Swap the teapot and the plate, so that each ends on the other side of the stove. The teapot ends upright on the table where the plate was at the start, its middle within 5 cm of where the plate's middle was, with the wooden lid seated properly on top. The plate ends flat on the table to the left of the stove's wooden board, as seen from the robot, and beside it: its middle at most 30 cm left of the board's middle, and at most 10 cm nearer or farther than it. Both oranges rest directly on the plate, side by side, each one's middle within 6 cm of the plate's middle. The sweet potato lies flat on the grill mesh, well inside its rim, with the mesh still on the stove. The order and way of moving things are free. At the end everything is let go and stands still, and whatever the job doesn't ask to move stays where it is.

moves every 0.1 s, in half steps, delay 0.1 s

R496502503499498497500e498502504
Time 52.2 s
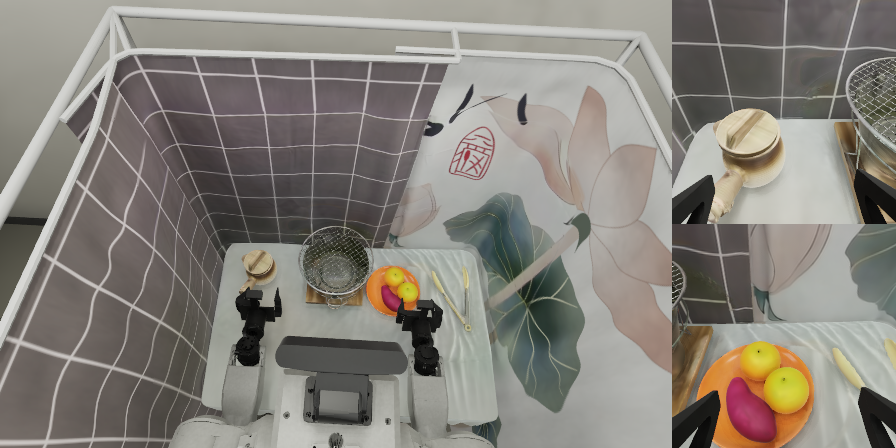C561 R568798350505539592600498496089e556783192 L446792356504534594600500496089e445782196

R489508508498490495500e494504508 L496504500
R478516516497482489500e487508520 L496504500
R467526523493476483500e480514530 L496504500
R464538526489470478500e475516539
R460546524484468478500e471518546
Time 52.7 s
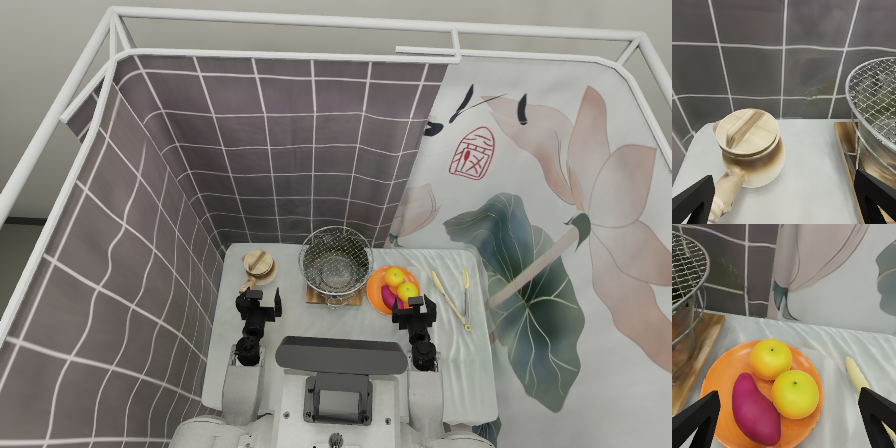C561 R562801353495542591598487511089e554784196 L446792356504534594600500496089e445782196

R462554521480468478500e469518549
R463560514475468478500e468516551
R470560509475472480500e471514550
R478556504474478484500e474512545
R485550499475482487500e477508540
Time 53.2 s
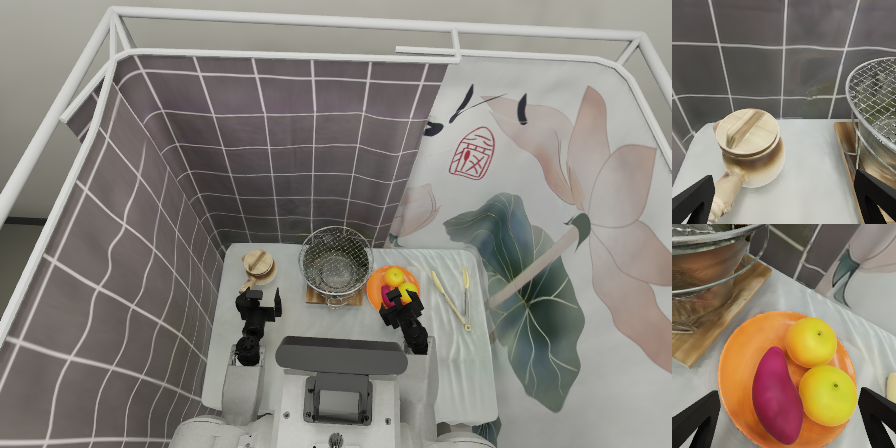C561 R553815357481561577586473543089e547788208 L446792356504534594600500496089e445782196

R490538497479486489500e481506531
R495522497488492493500e488504519
R498510499e494500506
R500506496
R503508495
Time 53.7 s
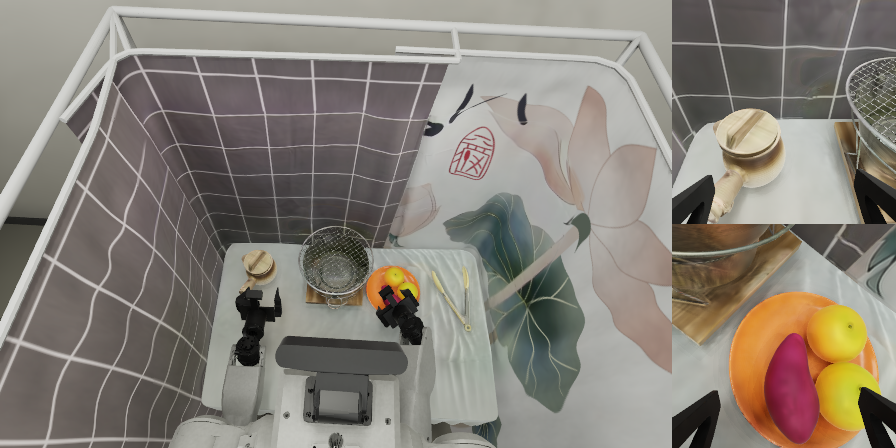C561 R550821357479571568580473553089e544790214 L446792356504534594600500496089e445782196

R503506495
R501506494
R501506494
R502504496
R501504498
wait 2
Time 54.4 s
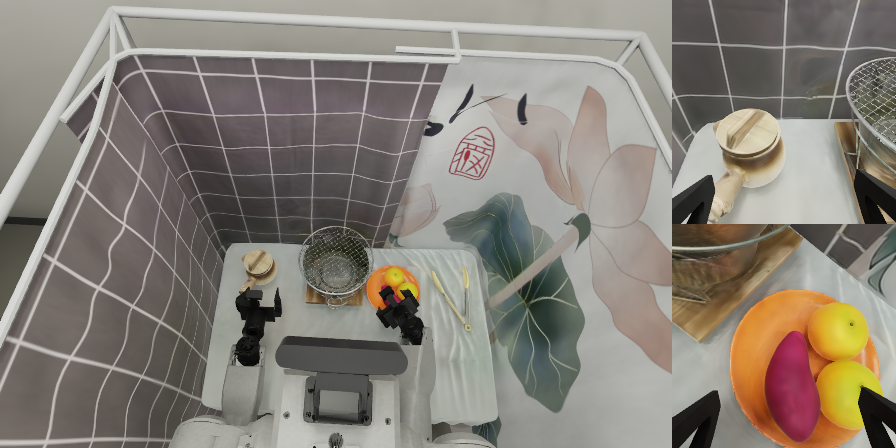C561 R551821357479571567580473554089e544790214 L446792356504534594600500496089e445782196

hold
hold
R495520513499502502470
R490540527499502502470
R488556536499502502484e527510530
R488556544e539510534
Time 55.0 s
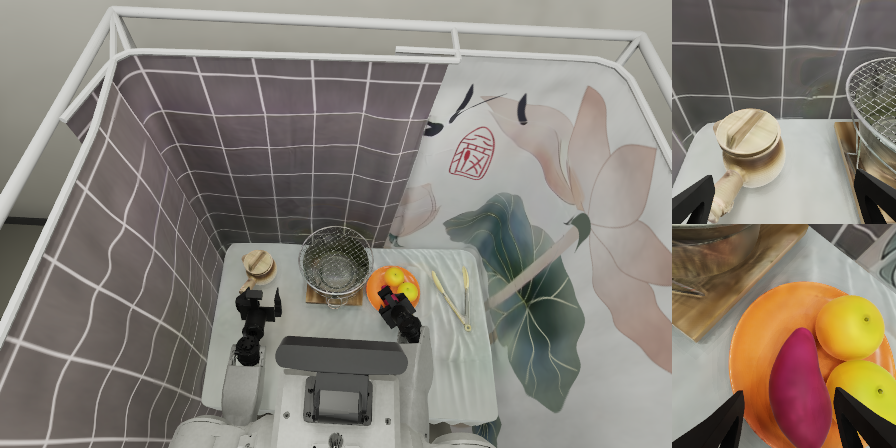C561 R550827359479572566581475552058e543790216 L446792356504534594600500496089e445782196

R496536525
R510530519
R499526524
R495536522e530506520
R498530521e536506517
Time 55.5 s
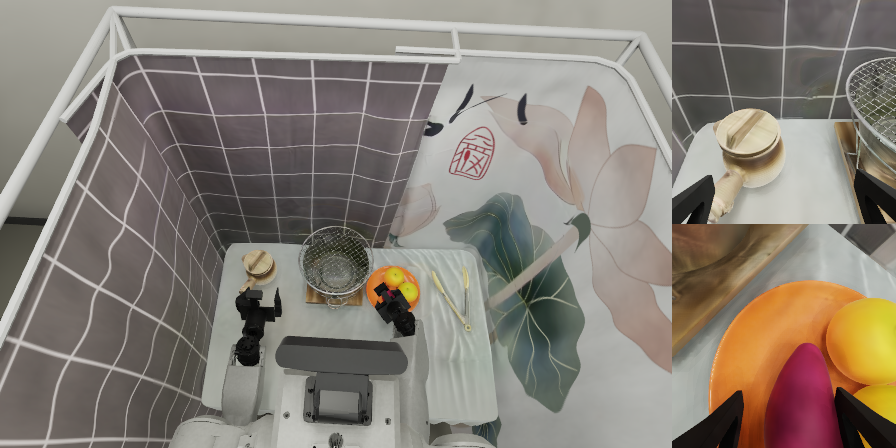C561 R549837365479572566581474553059e547791221 L446792356504534594600500496089e445782196

R500520509498498499469
R510514503498500499468
R499510497497500501482
R499510497498500499485e522500498
R499492488498500499485e528498485
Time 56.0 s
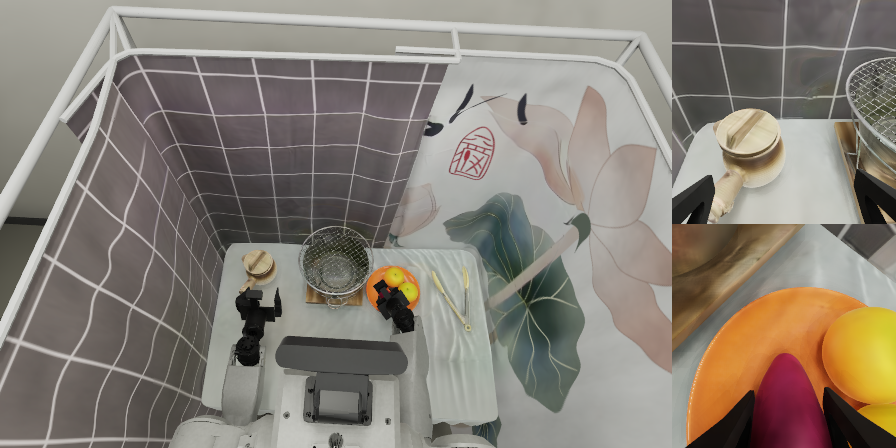C561 R548839369480571568581473552044e551792224 L446792356504534594600500496089e445782196

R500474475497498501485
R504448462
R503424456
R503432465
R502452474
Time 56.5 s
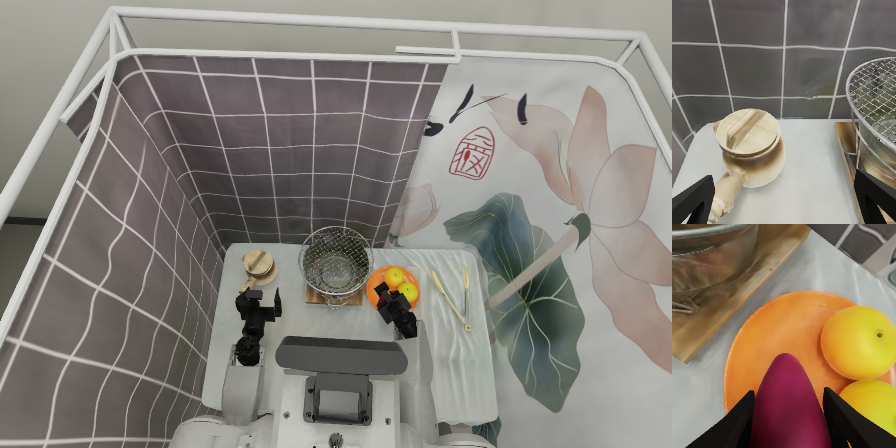C561 R548828362479571567582475552044e555791218 L446792356504534594600500496089e445782196

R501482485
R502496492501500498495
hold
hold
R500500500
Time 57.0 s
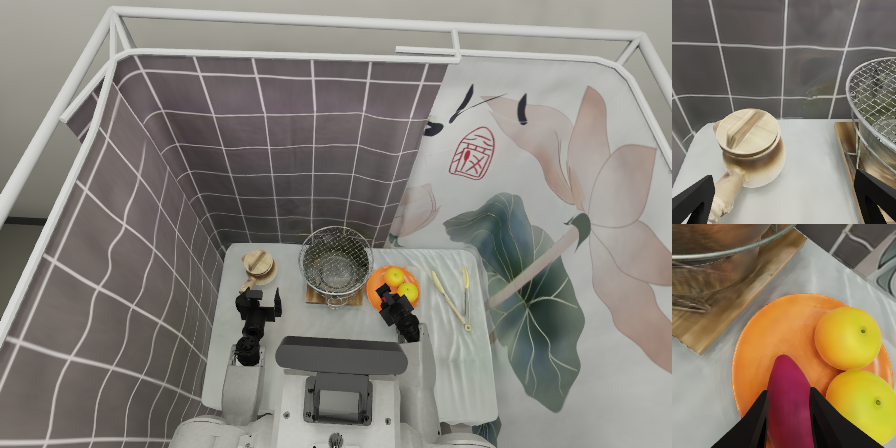C561 R548824360479571567581475552026e556790215 L446792356504534594600500496089e445782196

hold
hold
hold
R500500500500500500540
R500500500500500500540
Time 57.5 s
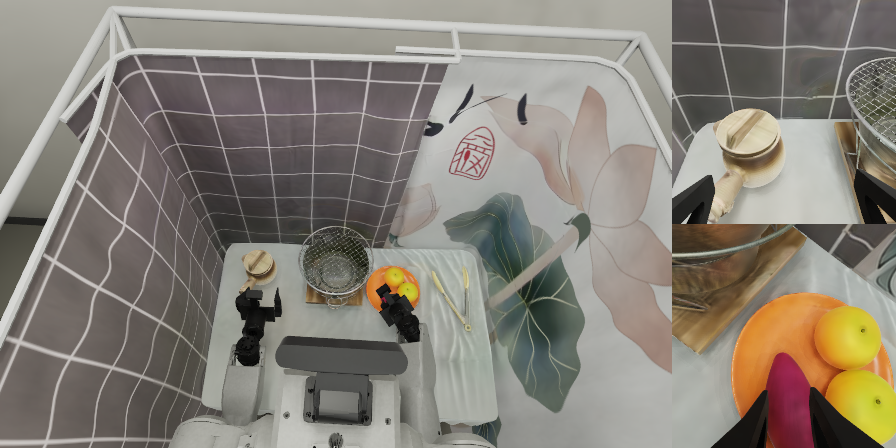C561 R548824359479571567581475552034e556790215 L446792356504534594600500496089e445782196

R500500500500500500532
R500500500500500500513
R500500500500500500505
hold
hold
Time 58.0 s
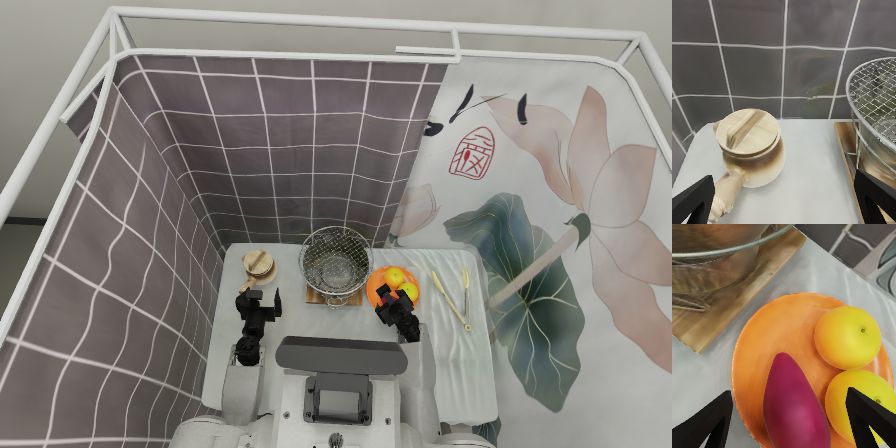C561 R548824359479571567581475552073e557790215 L446792356504534594600500496089e445782196

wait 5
R505502498497494501489
R510506494493486501489
R523508492488476501494
R528508494488474501500
R529502502494482499500
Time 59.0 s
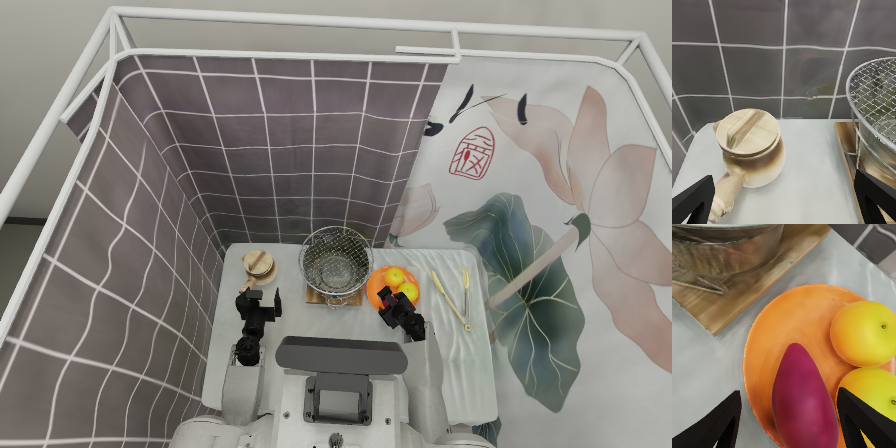C561 R549826357470575559574480564062e564790216 L446792356504534594600500496089e445782196

R522502501494486499500
R514504496493486501500e530498516
R511504497495484502500e529498518
R514502499495486502500
R511502501496492500500
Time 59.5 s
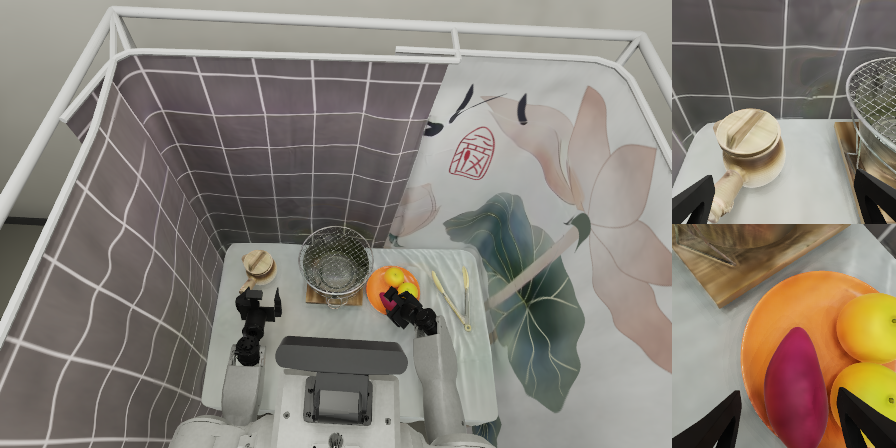C561 R553828355462578549565484575062e575790220 L446792356504534594600500496089e445782196

R514500503496492498500
R512502499495488502500
R509502500497492501500
R507500504
hold
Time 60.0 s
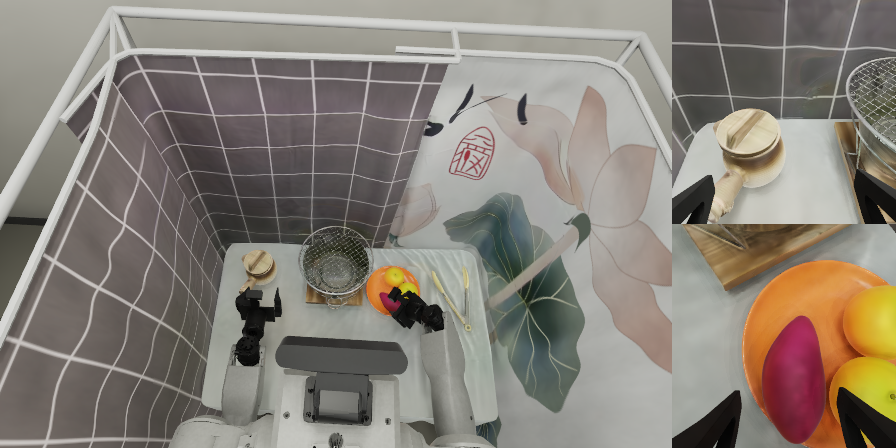C561 R556829355459580543559487580062e581789223 L446792356504534594600500496089e445782196

hold
hold
R494512508500504500500
R485528515499506502500
R481534515
R484532514499502502500
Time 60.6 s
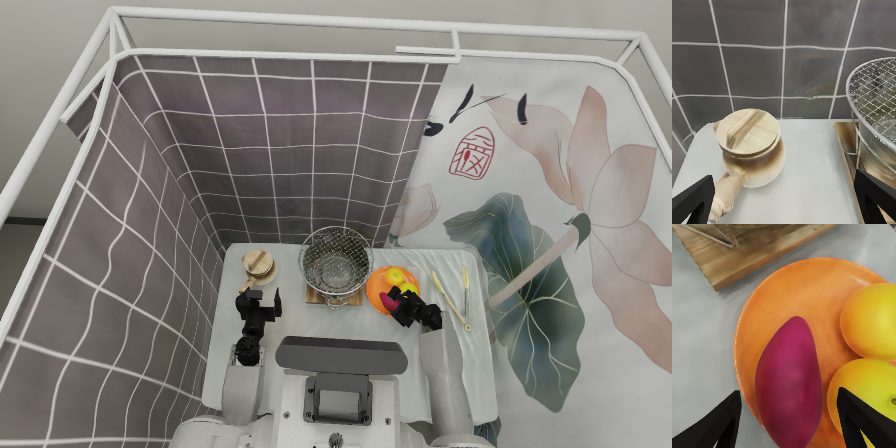C561 R555832357460580544561487579062e580789224 L446792356504534594600500496089e445782196

R490526515
R493526512
R493524510
R494522508
R494512506500500500478
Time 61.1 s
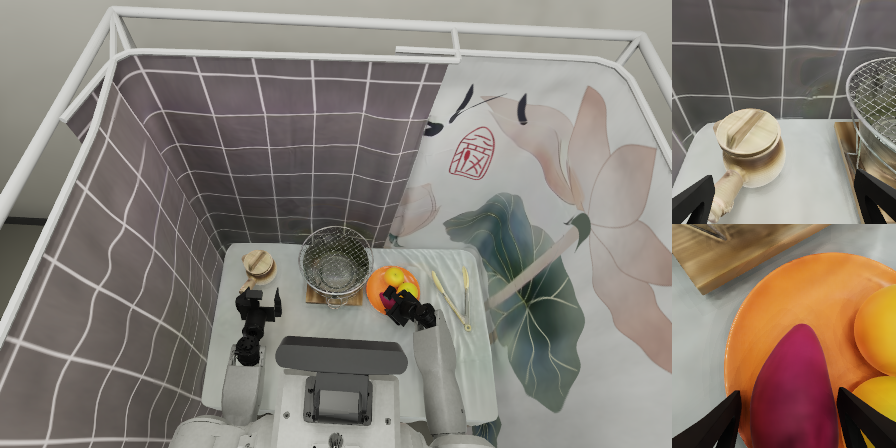C561 R553838359460580545561487578062e576790226 L446792356504534594600500496089e445782196

R495504504500500500478
R497502501498500499488
R498504499498500499489
R504484493500500500489
R510466485500500500489
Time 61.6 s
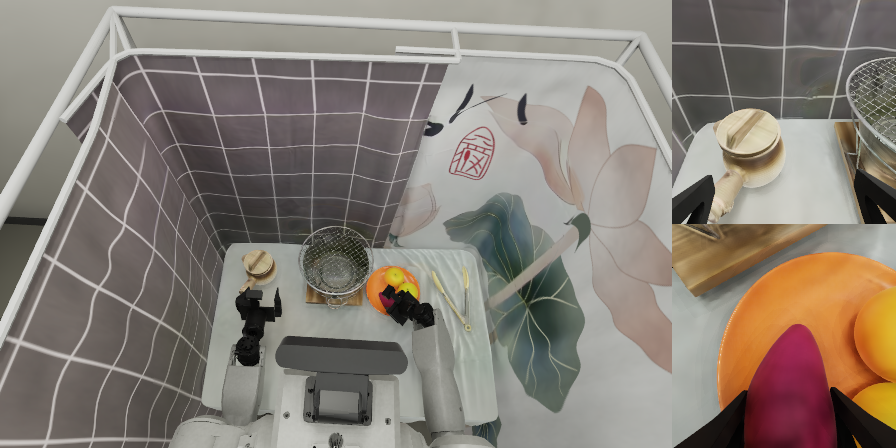C561 R553839360460580545561487578051e576790227 L446792356504534594600500496089e445782196

R517436477
R524422467
R526434473
R517456480
R507482488
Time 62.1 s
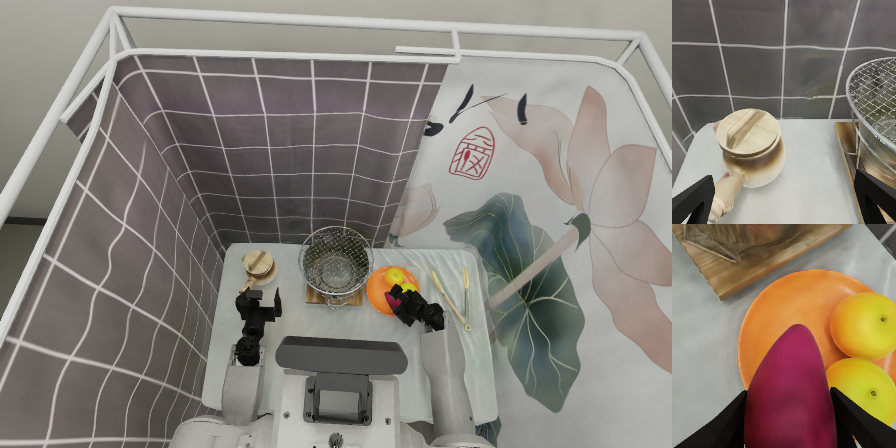C561 R557824355460580546561486578051e580789222 L446792356504534594600500496089e445782196

R502496492
hold
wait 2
R495478502506498506490
R491456504511496513490
R486426509519492519490
